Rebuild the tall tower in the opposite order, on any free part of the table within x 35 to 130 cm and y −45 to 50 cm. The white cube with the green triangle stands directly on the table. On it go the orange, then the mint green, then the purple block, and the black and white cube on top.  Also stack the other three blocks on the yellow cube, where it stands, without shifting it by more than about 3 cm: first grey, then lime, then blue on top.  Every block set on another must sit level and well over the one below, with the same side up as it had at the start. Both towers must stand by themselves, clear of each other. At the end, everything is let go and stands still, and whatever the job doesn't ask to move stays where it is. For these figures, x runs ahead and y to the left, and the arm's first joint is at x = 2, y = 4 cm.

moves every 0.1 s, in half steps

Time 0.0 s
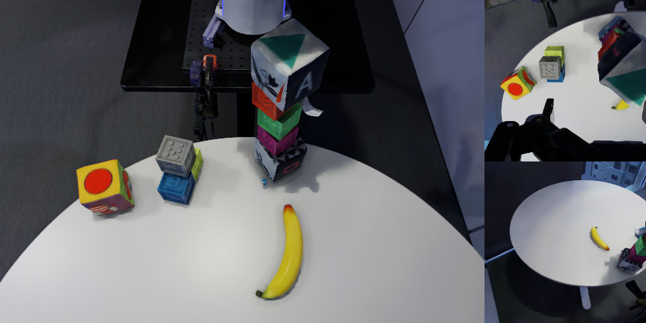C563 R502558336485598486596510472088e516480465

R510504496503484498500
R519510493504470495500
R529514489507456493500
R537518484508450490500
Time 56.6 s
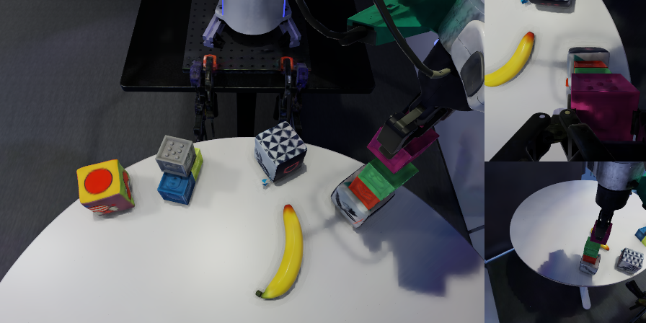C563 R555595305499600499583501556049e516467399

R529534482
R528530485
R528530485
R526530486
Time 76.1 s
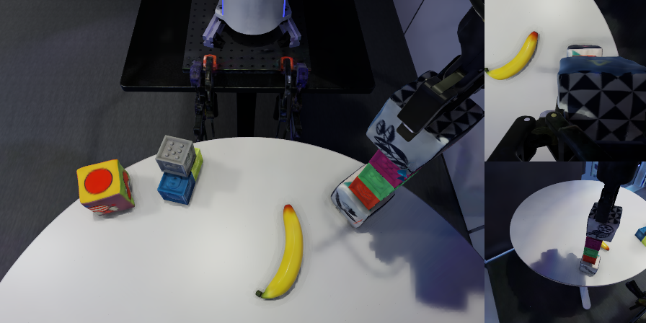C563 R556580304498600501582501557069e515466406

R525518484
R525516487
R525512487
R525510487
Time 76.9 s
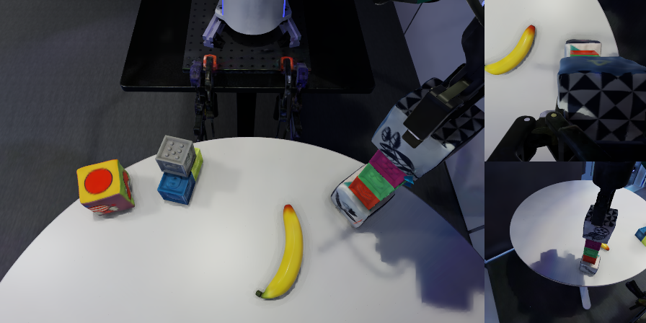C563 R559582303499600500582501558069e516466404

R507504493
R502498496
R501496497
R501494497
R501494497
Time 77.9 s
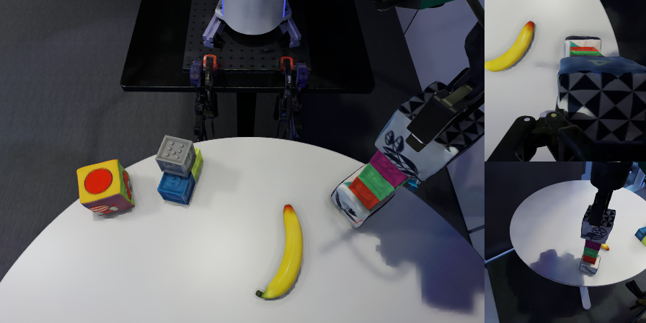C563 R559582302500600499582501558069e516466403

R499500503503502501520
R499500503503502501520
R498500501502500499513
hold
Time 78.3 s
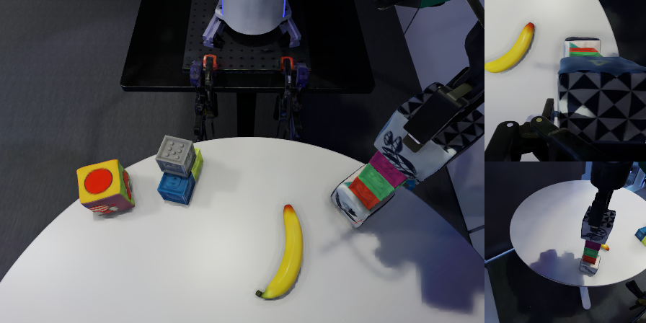C563 R559582302500600500582501557088e516466403

hold
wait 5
R503466501
R503432501
R475402506500506500500
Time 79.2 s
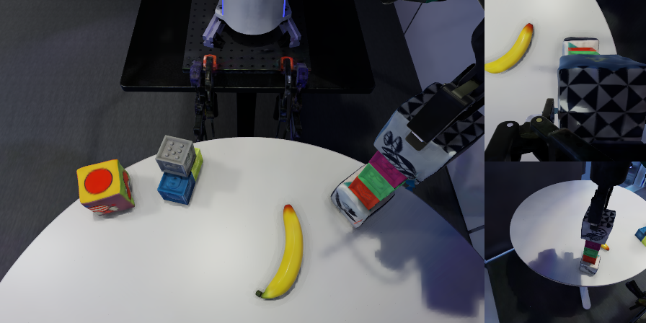C563 R560579302500600501583499556088e516466404

R446384512498514501500
R415410523497520499500
R399444530496522500500
R392480535496522500500
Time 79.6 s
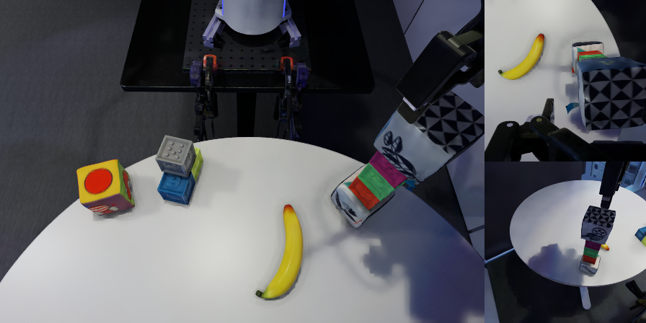C563 R550567302500600501588499548088e514465410

R420500534496514500500
R424516536497514499500
R422522534496514500500
R412526534496518500500
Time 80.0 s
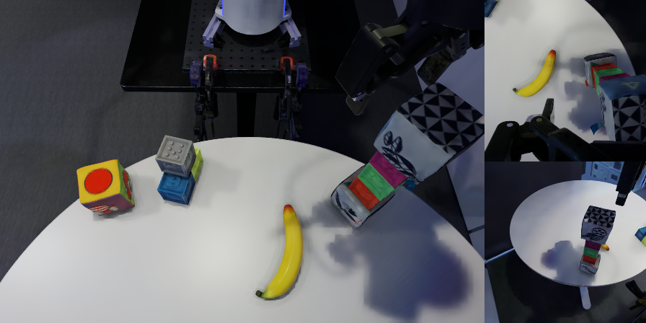C563 R538569305500600504591499541088e513465414

R430520527493514500500
R427522527491514501500
R425526528491516501500
R415532530491518501500
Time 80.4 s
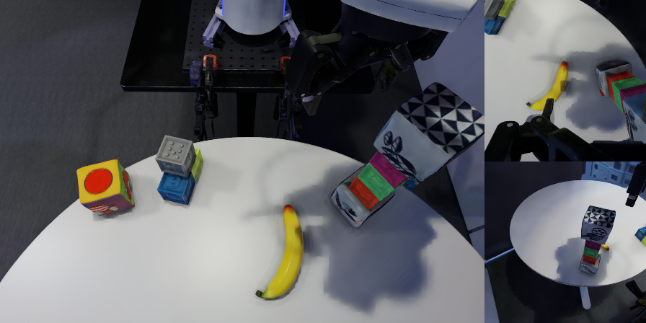C563 R528574307500600504594498533088e512464416

R432524526491514501500
R429528526491514501500
R429530526489514502500
R418536528489518502500
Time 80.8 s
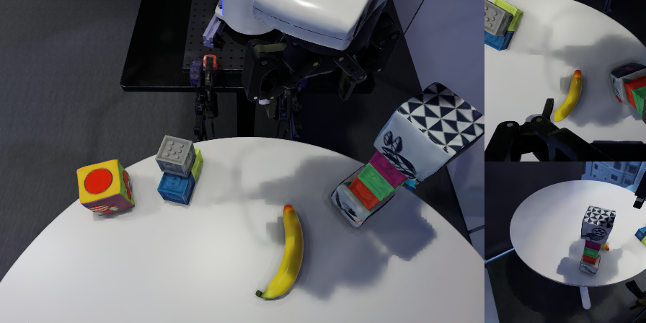C563 R518579309501600504597498525088e511464416

R433528525490514504500
R430530527492514503500
R429534526490514504500
R420542527492516505500
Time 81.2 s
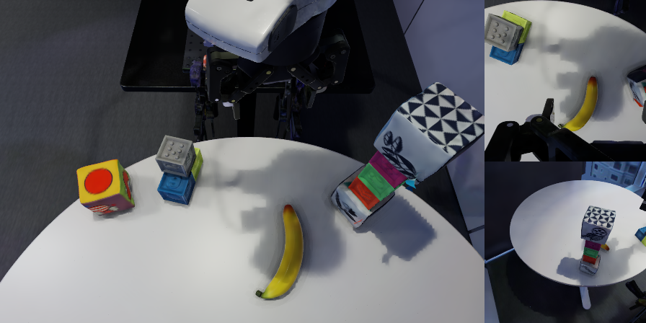C563 R508584311502600503599497516088e510464416

R435532524492512505500
R434538523494512506500
R430544520494512506500
R420554519494516506500
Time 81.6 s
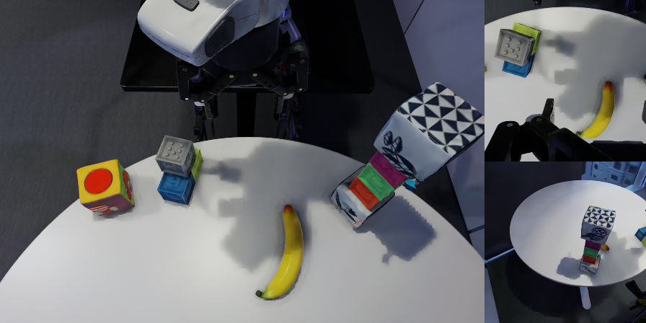C563 R500589313503600502600497507088e509464416

R434546515494512506500
R432554516495512508500
R431558515497512507500
R423564517498514508500
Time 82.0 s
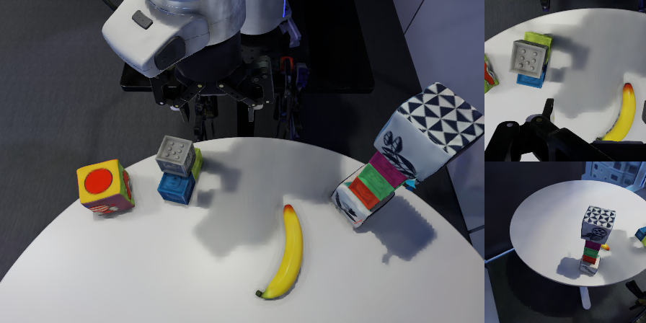C563 R491596315504600501600496498088e507465412

R437552516498510508500
R436556514498510508500
R436560514496512509500
R428568517496514509500
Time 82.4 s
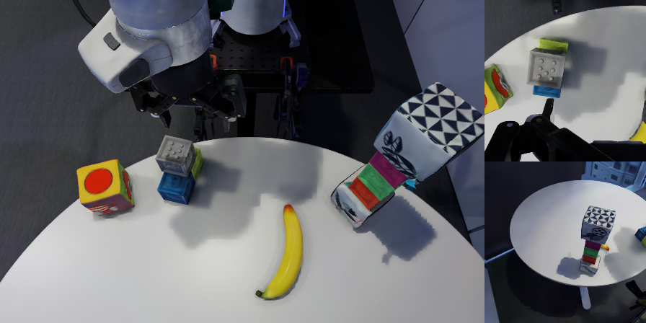C563 R482604316503600501599497490088e504465406

R442556517498512508500
R448558519498512508500
R456556513498510508500
R460554511497510507500
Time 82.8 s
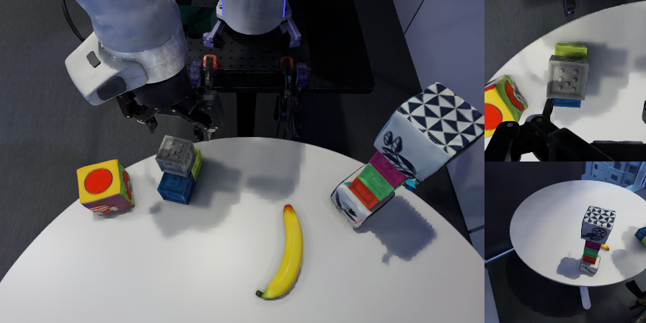C563 R475612318503600501599497484088e501467399

R462552512497510507500
R469542510497508507500
R478534507497508507500
R486528504499506506500
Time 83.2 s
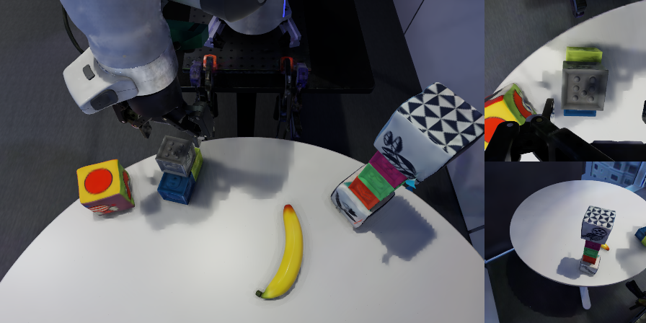C563 R470619320502600501598498479088e499469394

R489524502497504507500
R491522501496504505500
R488520500496502505500
R489522502498502504500
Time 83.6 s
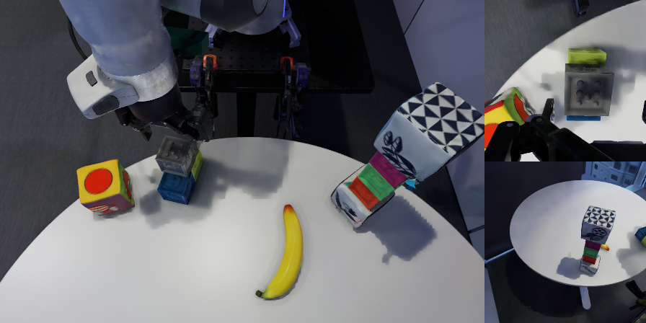C563 R470622320502600501597498478088e498470391

R491520501498504504500
R492514498496502505500
R493510497496502505500
R495504496
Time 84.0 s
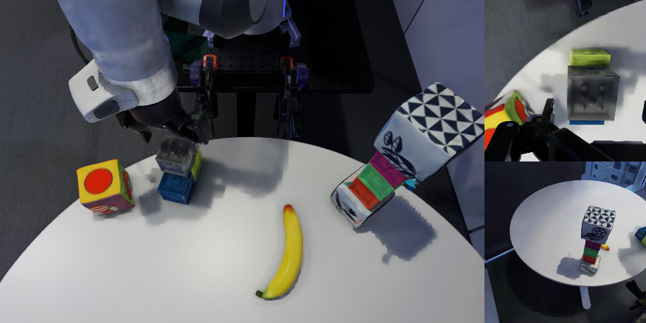C563 R469624320502600502597499477088e497470389

R496502498
R496500498
hold
hold
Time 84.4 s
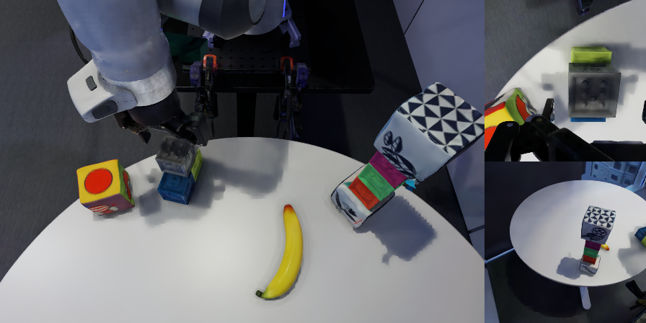C563 R468624319501600500597499476088e497471389

R500502504
R501502506
R504502507
R503500505
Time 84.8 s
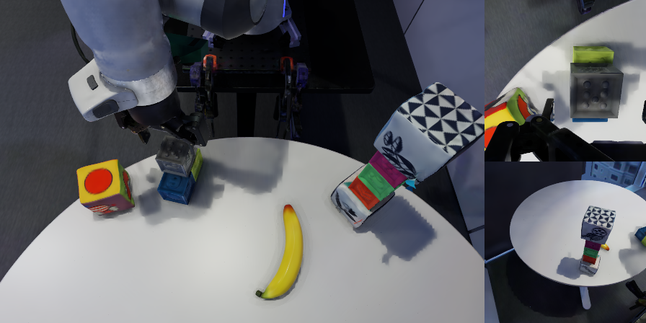C563 R468624320500600500597500476088e497471389

R504498502
R503496501
hold
hold
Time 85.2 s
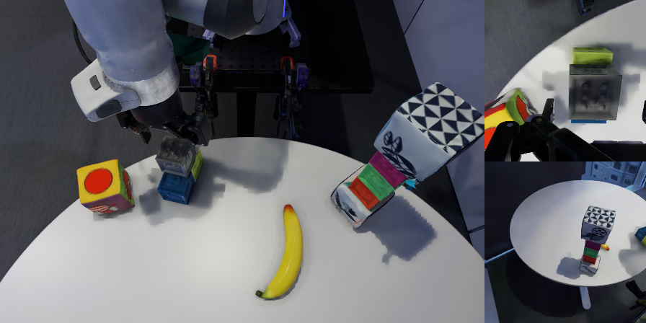C563 R469624320500600500597500476088e497471389

hold
hold
hold
hold
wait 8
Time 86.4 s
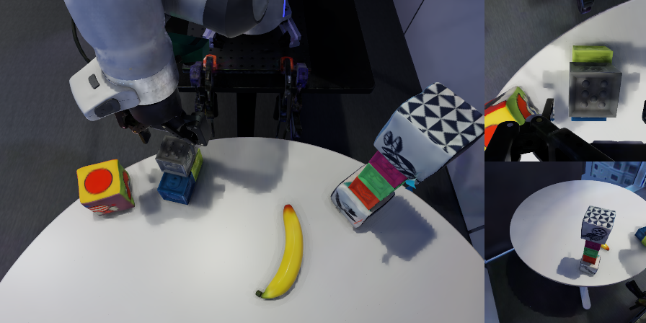C563 R468624319500600499597500476088e497470389

R500502504
R500502504
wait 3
R500518500
R500532500
